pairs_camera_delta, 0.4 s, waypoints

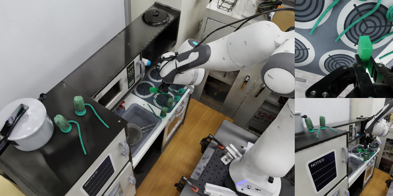R 66 -43 1142, -36 48 80, -18 80 -57, 15. Camera 964, 0 -59 -81

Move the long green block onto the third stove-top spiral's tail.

position x=+29 y=-13 z=+23 rotation rx=-0.6 ry=-0.4 rz=-1.1 grip=-15
